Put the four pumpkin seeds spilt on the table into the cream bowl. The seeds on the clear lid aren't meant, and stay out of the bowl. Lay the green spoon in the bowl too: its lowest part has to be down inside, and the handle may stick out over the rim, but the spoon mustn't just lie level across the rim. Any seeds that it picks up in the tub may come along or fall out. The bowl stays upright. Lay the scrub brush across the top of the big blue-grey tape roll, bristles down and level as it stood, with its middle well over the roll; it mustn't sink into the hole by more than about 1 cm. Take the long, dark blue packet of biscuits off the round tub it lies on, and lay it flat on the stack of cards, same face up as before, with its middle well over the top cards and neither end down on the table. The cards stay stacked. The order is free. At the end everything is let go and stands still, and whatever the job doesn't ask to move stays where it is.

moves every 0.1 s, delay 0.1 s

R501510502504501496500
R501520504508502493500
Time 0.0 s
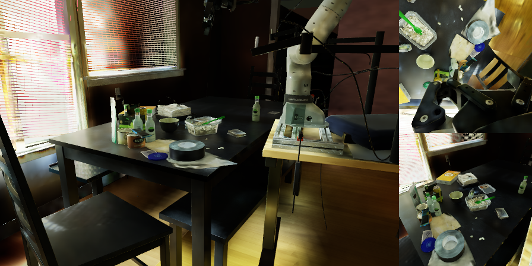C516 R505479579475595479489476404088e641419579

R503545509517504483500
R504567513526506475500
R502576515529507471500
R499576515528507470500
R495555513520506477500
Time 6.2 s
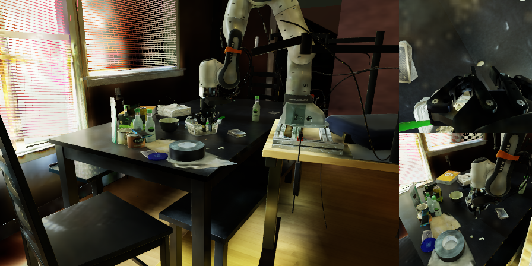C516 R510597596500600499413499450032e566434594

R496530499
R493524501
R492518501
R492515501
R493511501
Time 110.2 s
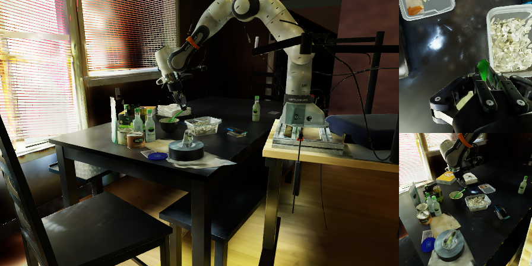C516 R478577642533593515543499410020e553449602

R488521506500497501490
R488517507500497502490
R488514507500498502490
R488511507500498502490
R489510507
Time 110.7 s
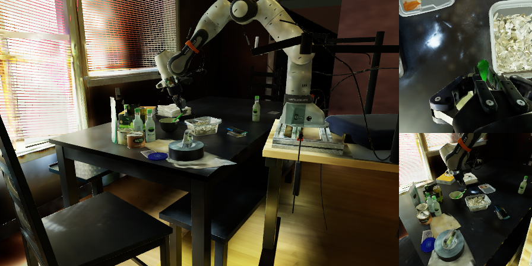C516 R478581642533593515544499410020e552452603

R489510506500498502519
R490510506500498502519
R490510506500498502519
R492509505500498501511
R494507504
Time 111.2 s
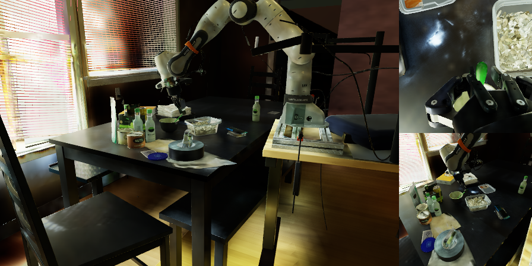C516 R477582643532593515544500410038e551453603

R496504502
R498501500
R499498499
R500497498
R501497498
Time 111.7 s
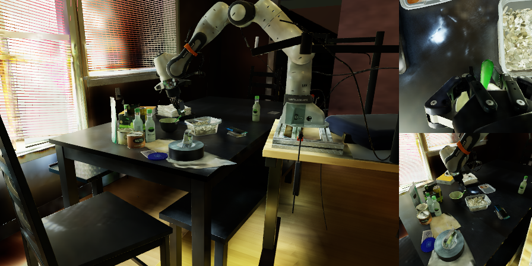C516 R475584644531594516545500411039e550455603

R502498498
R502498497
R502498497
R502498498
R503498498
R503498499
R503498499
R503498499
R503498498
R503499498
R503499498
R503499498
R503499498
R502499499
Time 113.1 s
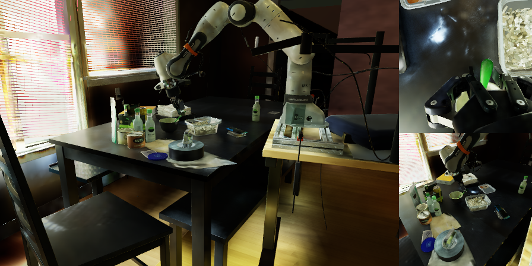C516 R475584644531594516545500411039e550455603

hold
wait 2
R497492499
R494483497
R487461494498500504500
R479441491496500509500
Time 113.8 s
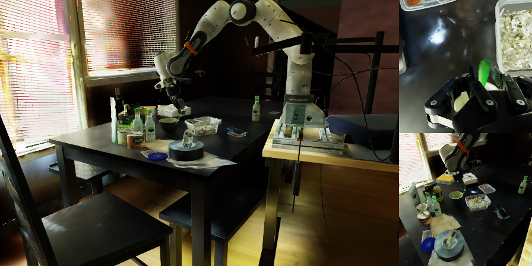C516 R475581643532594516545500411039e551453603

R475423489492499515500
R476413488489499520500
R483418489489499520500
R488427492490499520500
R493451495493499516500
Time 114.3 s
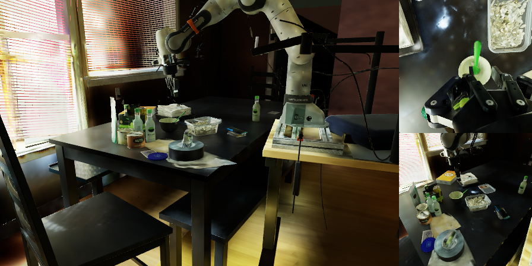C516 R465553639513599506544499410039e561440601

R495472497495499511500
R496489498497498507500
R494499500498498505500
R493503501499498504500
R493503503499499504500
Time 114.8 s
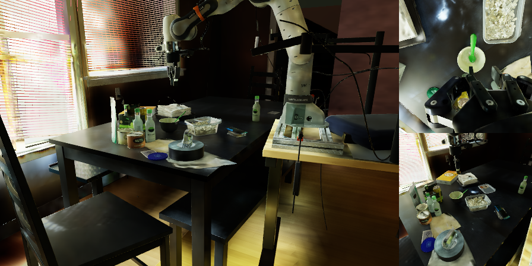C516 R465542637504600501544499410039e570433601

R493502503499499504500
R493501504500499504500
R493501504500499503500
R495501504
R496501503
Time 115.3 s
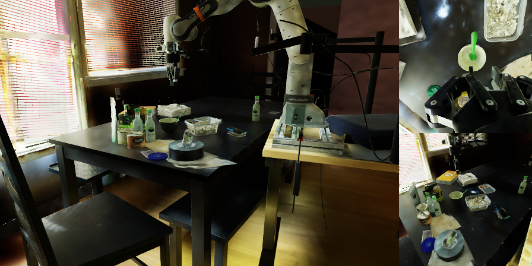C516 R464542637501600500545499411039e570433601

R497501502
R498502501
R498502500
R499502501
R499502501
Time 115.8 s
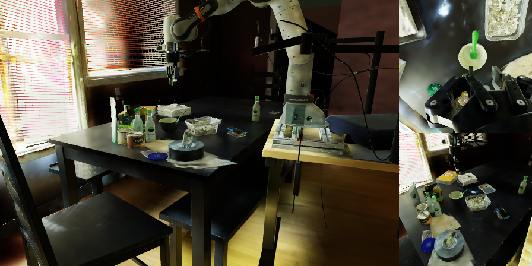C516 R464542637500600500545499411039e570433602

R499502502
R499502502
R499502502
R499501502
R499500502
R499500502
R499499502
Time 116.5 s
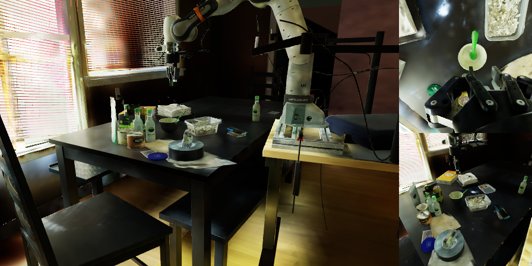C516 R464542637501600499545499411039e570433602

R499499502
R499499502
R499499501
hold
hold
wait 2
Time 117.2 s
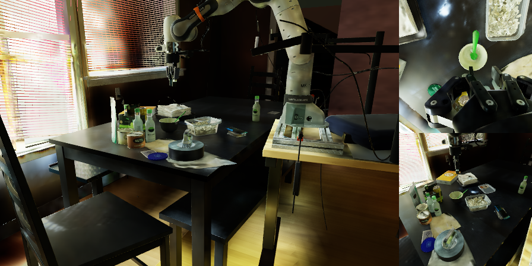C516 R464542638500600500545500411039e570433602

hold
hold
hold
hold
hold
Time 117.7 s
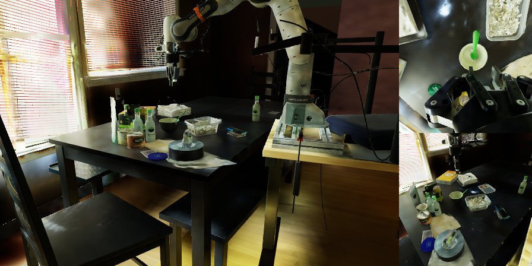C516 R464542638500600500545500411039e570433602

done
